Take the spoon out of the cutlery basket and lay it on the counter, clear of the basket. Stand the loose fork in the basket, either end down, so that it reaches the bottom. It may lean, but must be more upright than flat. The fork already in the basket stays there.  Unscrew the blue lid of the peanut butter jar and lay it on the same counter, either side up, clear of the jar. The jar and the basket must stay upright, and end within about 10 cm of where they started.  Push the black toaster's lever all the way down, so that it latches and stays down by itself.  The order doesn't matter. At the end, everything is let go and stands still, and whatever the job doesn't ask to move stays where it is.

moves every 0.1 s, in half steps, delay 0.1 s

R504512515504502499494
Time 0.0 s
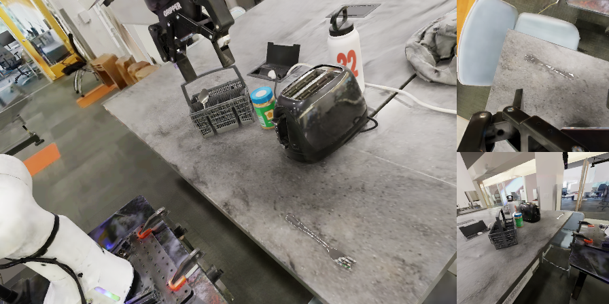C537 R473545352510595470420525554088e356475326

R507522533508504498494
R518550574519510493480
R525576611528516490485
R530594635534520489471
R532602645539522490481
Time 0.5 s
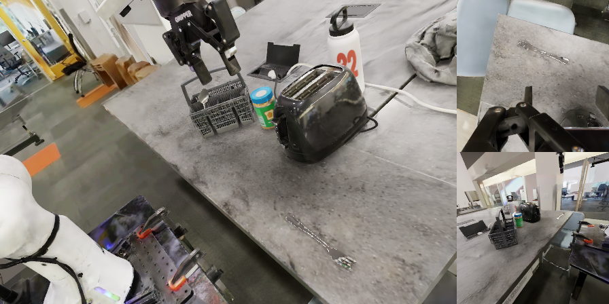C537 R476553364513597480423522560067e359475328

R533604646539524490468
R535602646539526490475
R535600646539526490469
R535598646541524489478
R534600642539524490471
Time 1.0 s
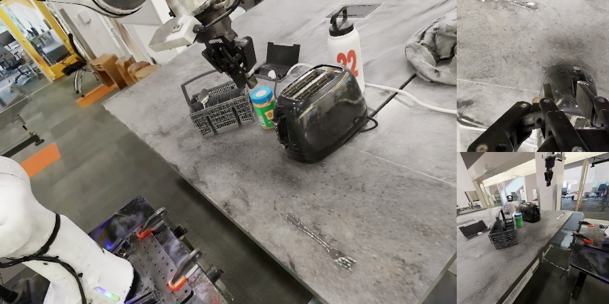C537 R483573392519598503433511574022e370475336

R534600636537524490482
R527608602527520493483
R521614571519514495489
R514598538512510497500
R509578516508506498500
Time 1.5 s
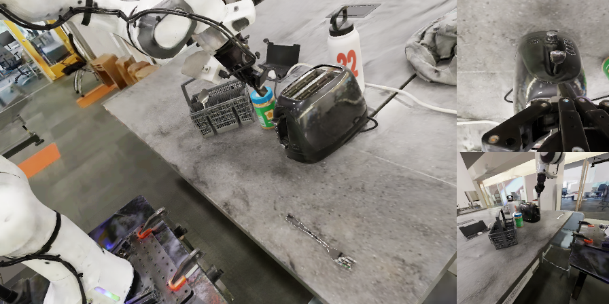C537 R487593411524596516441501581001e381477346

R506542509506504498500
R503514505
R502498506
R502492506
R502494506
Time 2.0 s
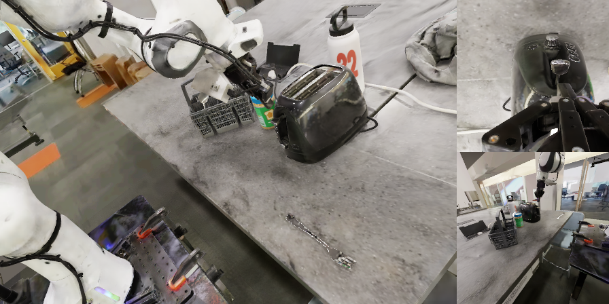C537 R487600411525596516443501582001e385478350

R500494506
R499494504
R498496501
hold
hold
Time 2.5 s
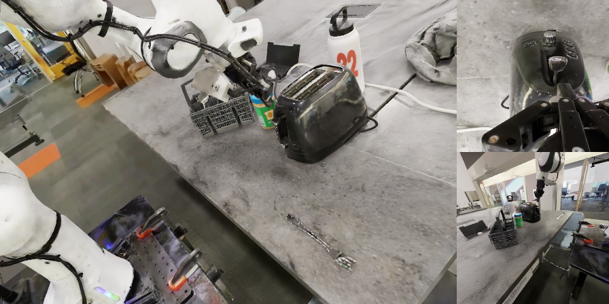C537 R488599412525595518443500582001e385478350

R499498496
R499498496
R497498497
R497498497
hold
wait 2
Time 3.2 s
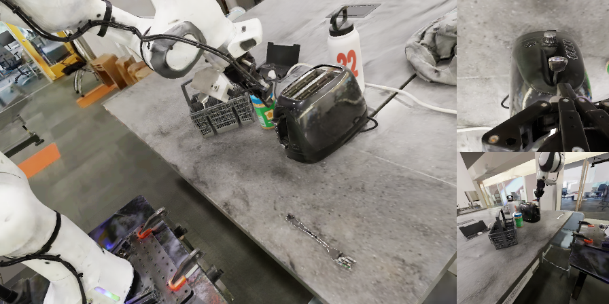C537 R487599412525595518443500582001e385478350

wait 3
R500516500
R500532500
R498556499498502501500
R498576501
R502574501
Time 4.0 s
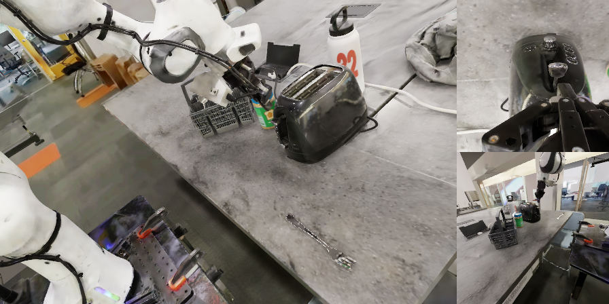C537 R486603411525595518443500582001e385479350

R505564505
R510542506
R512524505
R512512505
R512508505
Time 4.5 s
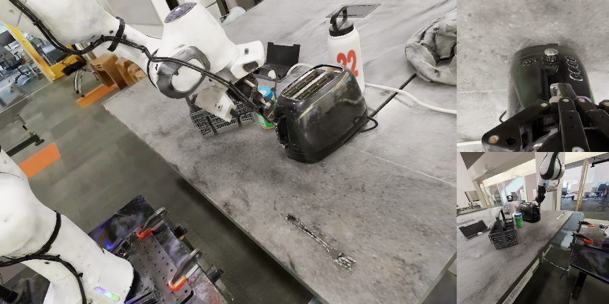C537 R485610410525595517443500582001e389481354

R510522506
R510536508
R510554506
R510566506
R509572504
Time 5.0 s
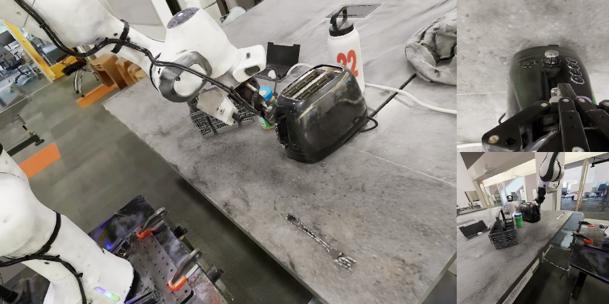C537 R485614411525595518443500582001e391482355

R507578504
R507584504
R507588504
R507590504
R507594504
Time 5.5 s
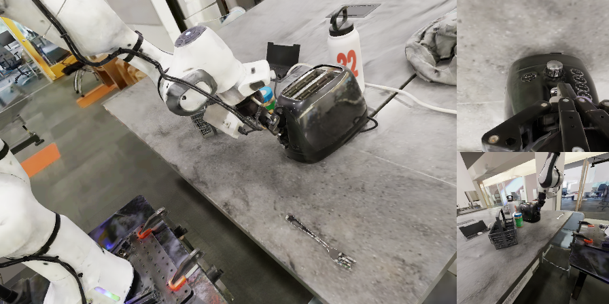C537 R486622411526595518443500582001e396485359

R507594504
R507592504
R505578505
R500500500500500500500
R500500500
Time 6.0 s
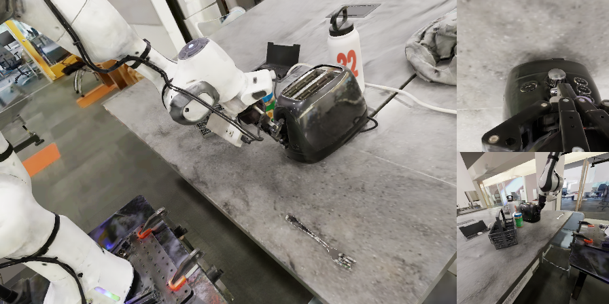C537 R486626411528594519443500582001e399487360

R500496500
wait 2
R498480499
R495462497
R489424499499504502500
R482394501499506504500
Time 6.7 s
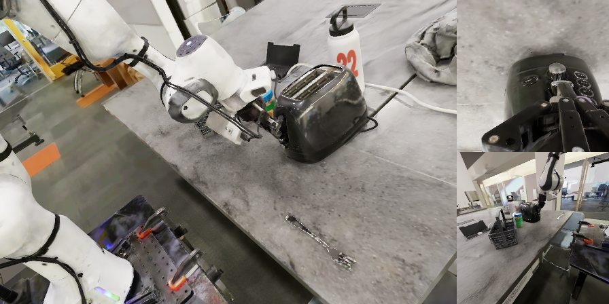C537 R486623411528594519443500582001e397485359

R468378527499526511518
R466402528499528511518
R457400549498546517516
R462412574499566521523
R468416598498584523517
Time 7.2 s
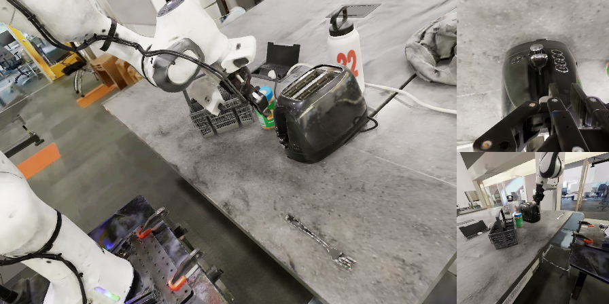C537 R481603418525596516460495592021e386480354

R486436620497592526530
R503460628495596526521
R520484636493598527528
R532506643492600525519
R534518652493602527530
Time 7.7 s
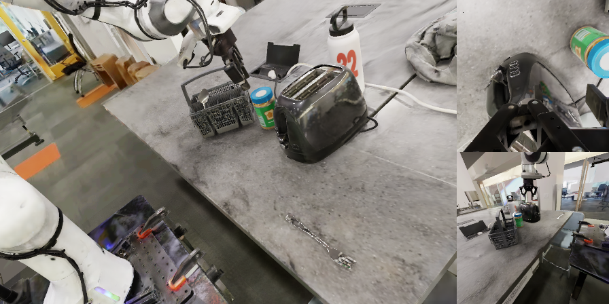C537 R476591440513599506518492598057e387483361

R534520659493602529524
R531540639494586524522
R529558616493570519513
R524574574493546512505
R518578543493528506500
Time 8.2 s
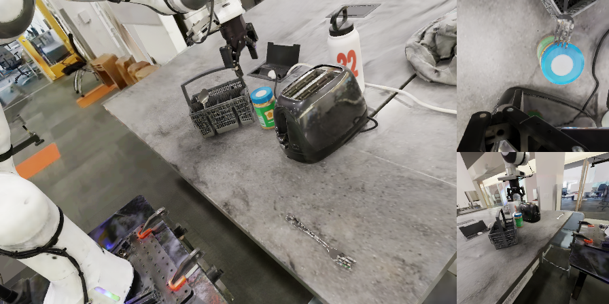C537 R479597462501600502562498579089e396494378

R512556522493516504500
R510530514494512502500
R509510512496510499500
R507502511498508499500
R506502509498508501500
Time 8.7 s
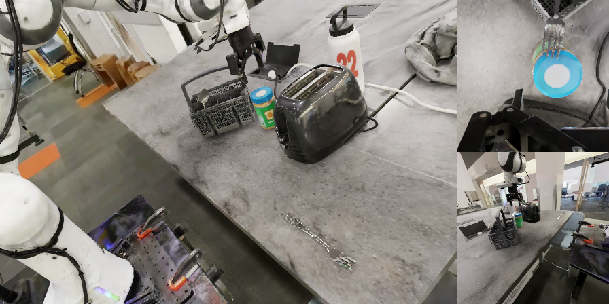C537 R480603464499600501565500576088e400500383

R504504507496508501500
R503506505496506501500
R503508503
R502506501
hold
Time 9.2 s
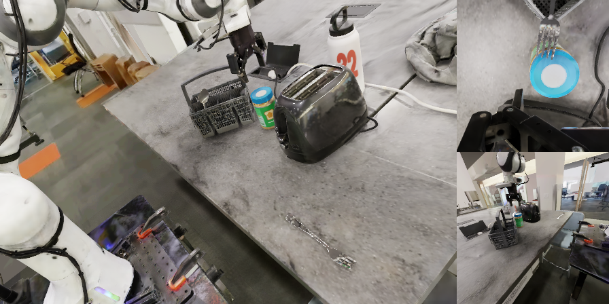C537 R481604465499600500567501574088e400501383

hold
hold
R498496499
hold
hold
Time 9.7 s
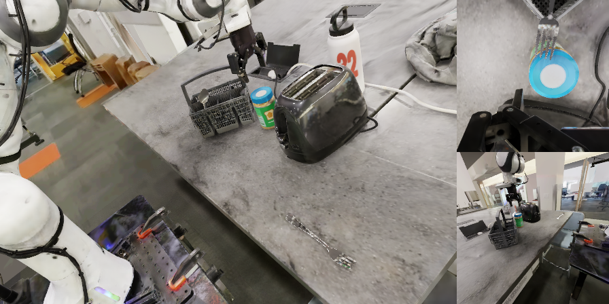C537 R481604465499600499567501574088e400502384

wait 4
R497512497
R497524497
R497552495
R498576494501500498500
R501586498
R502584499
R501558504
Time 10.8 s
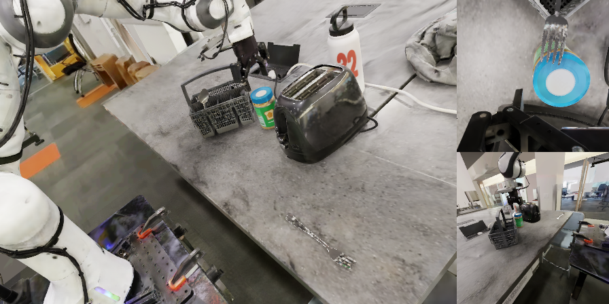C537 R480614463499600498568502574088e401504386

R502532506
R502514508
R502504508505498497500
R503514505
R501528502
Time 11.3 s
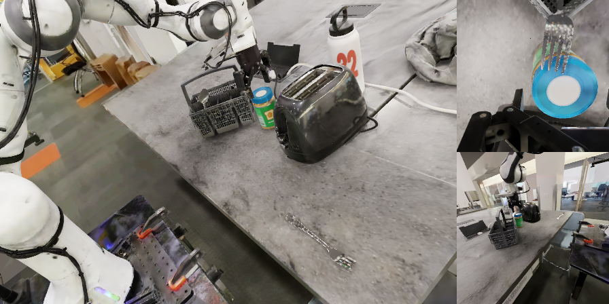C537 R481618464500600499568501574088e402506387

R498536501
R498540501
R499530502
R499520502
R501510502
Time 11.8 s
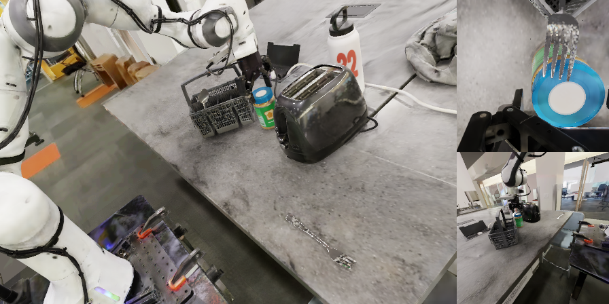C537 R481623464500600499568500573088e402507388

R501506502
R501506502502498501462
R501506502502498501462
R501506502502498499464
R501506502500498500474
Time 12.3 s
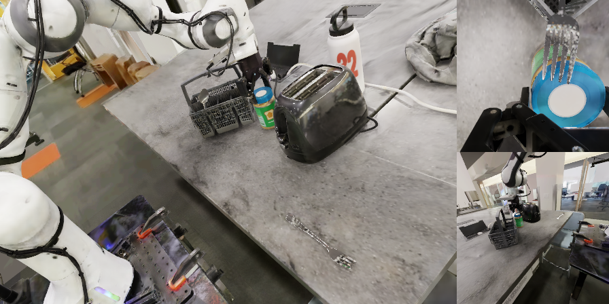C537 R481623464500600500568500573072e403507388

R509496502500498500479
R518486506500498500479
R541482516500498500479
R564480522
R583480532
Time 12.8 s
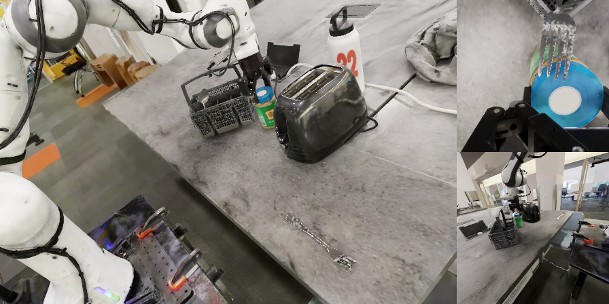C537 R483623465501600501567499574072e404509388

R593480539
R578492537
R559504534
R534512528
R520520522
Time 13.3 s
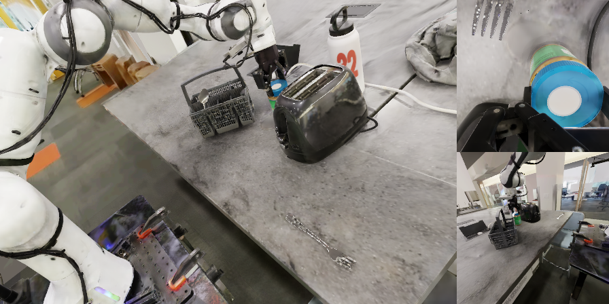C537 R494623467501600501567499574072e410517390

R513520517
R510520514
R507520511499462502490
R507520511498426501490
R508520506498398501490
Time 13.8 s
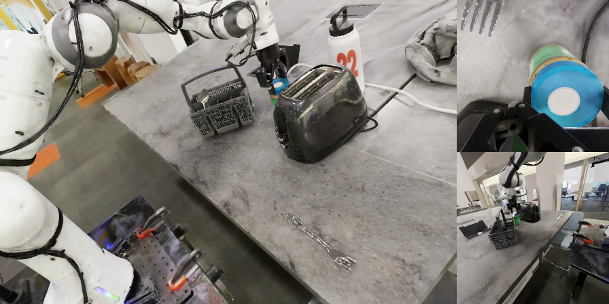C537 R495623469500600501560499580072e411519391

R511520503498384499490
R512520499495378497490
R514520496495376497490
R514520496495374495490
R514520496495374495490
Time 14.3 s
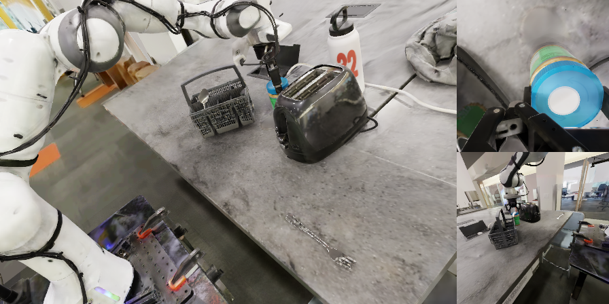C537 R495623471498600502482497598072e415520388

R514520496495374495490
R514520496495374495490
R513520494495376495490
R513520494495376495490
R514520492495412497490
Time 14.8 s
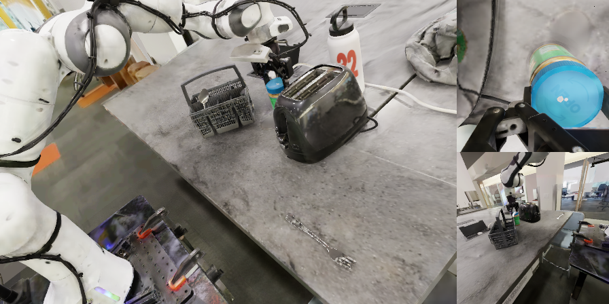C537 R495623471499600502416498555072e417520385

R514520492495448497490
R512506493493476498490
R512492493493488496490
R512470493493494496490
R514448492493496496490
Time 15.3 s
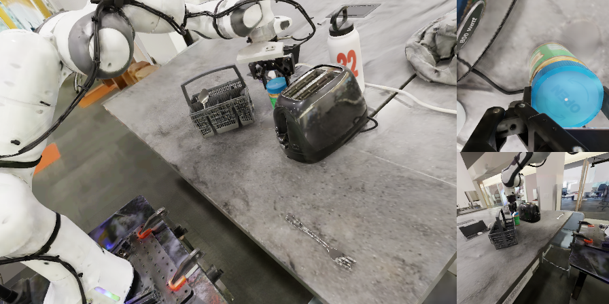C537 R494623471498600503407497536072e418520384

R514442490493498496490
R513440488491498496490
R511454487491498496490
R509468485491500496490
R506480484491500496490
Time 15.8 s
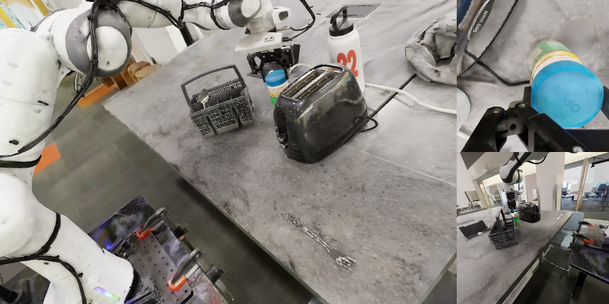C537 R496616472498600504406497535072e418519384

R506486484491500496490
R506486484491500496490
R506486484491500496490
R505486486493500498490
R502488491
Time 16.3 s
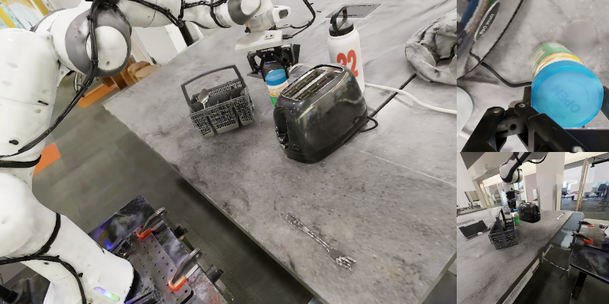C537 R496615471499600501406499534072e418519384

R501492496
hold
hold
hold
hold
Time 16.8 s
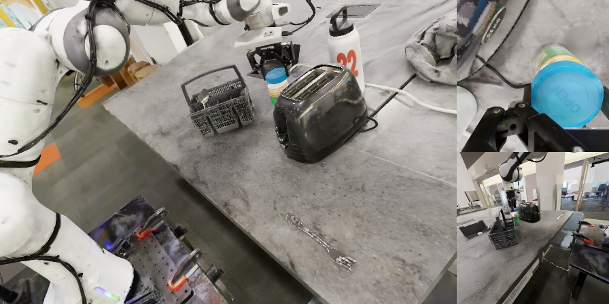C537 R496614470499600500406499535072e418518384

hold
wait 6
R491490488500494500490
R481476476500488500490
R460448451500474500490
R442420429500462500490
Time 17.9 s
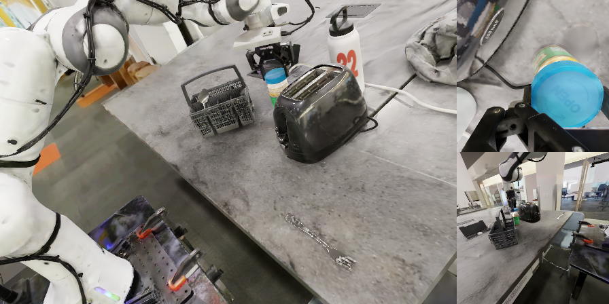C537 R495613469499600499406500533072e417516382

R426416408502456499490
R416422394502456499490
R399462384503462497490
R387500379503468497490
R381540381504474499490
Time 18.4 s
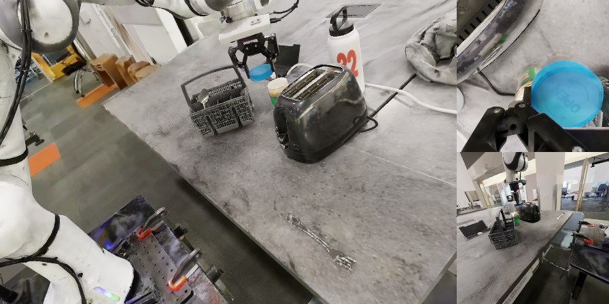C537 R482601455500600498401500510072e408498371

R382564382504478501490
R400590403506480500490
R419610422506482500490
R441628441508484500490
R460642457508484500490
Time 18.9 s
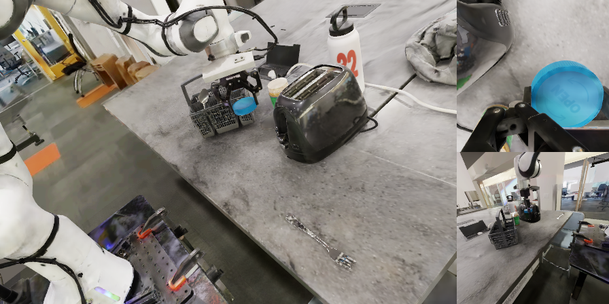C537 R465619439499600497400499499072e401490365

R476648465506484498490
R486652473506486498490
R498630484506488498490
R505604495506492498490
R511572503503494497490
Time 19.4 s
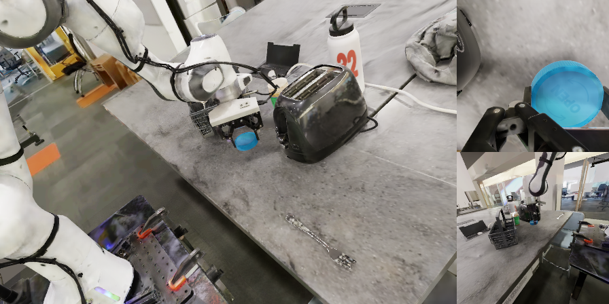C537 R459645433498600498400498494072e408496369

R514550507503494497490
R517528510503496495490
R520514511505496495490
R522506511505498495490
R521504509505498497490
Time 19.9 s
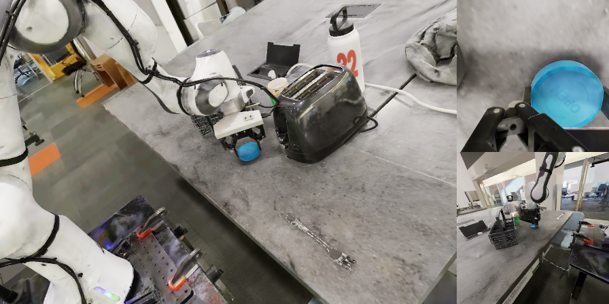C537 R458650433498600498400498492072e411500371

R519504507503498497517
R519506507503498497517
R516506506503498497517
R511506503501498498510
R505504503
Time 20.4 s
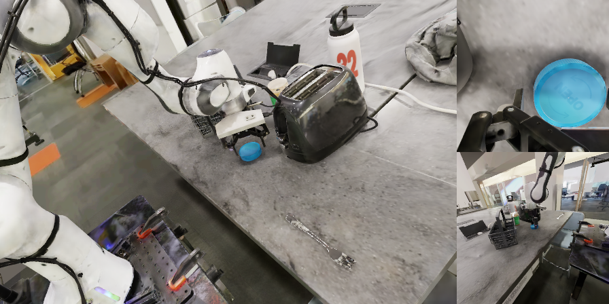C537 R460651433500600500400500492089e411500372

hold
hold
hold
hold
hold
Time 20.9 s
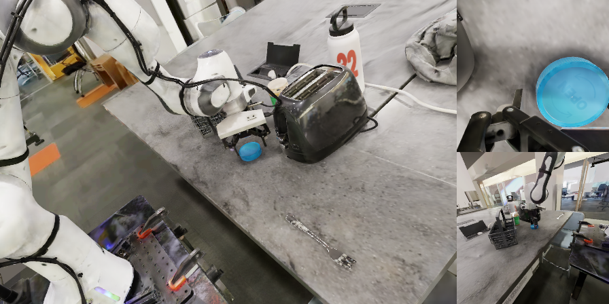C537 R461651434500600500400500492089e411500372

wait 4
R499478498
R499458498
R489416507504500501500
R478380512507502502500
R449350528514506507500
R423334539519510509500
R406332544523512510494
